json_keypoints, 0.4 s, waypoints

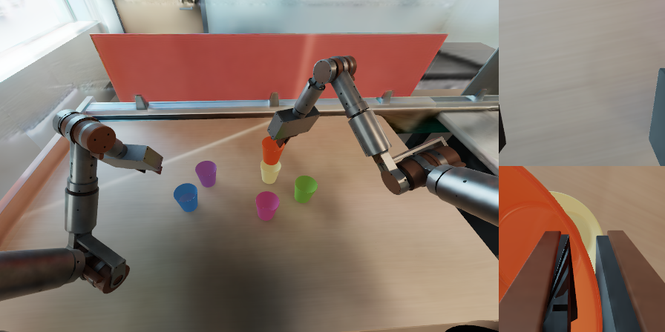R 719 -131 182, 19 22 -96, 46 -88 -11, 6. L 619 299 155, 39 -15 -91, -18 -98 9, 46. Base. Head 0 47. Camera 153 1 678, 67 -3 -74, -2 -100 2
{"right": {"points": [697.0, -157.7, 297.3, 713.5, -119.8, 183.8, 725.4, -142.8, 180.9]}, "left": {"points": [572.3, 317.7, 264.2, 612.9, 267.1, 158.1, 624.9, 331.7, 152.3]}, "base": [0.0, 0.0, 0.000], "head": [0.000, 0.820]}

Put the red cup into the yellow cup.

{"right": {"points": [697.3, -159.9, 261.3, 715.6, -122.4, 148.3, 724.8, -140.0, 145.7]}, "left": {"points": [572.1, 317.4, 264.2, 613.0, 267.4, 158.0, 624.7, 330.9, 152.4]}}
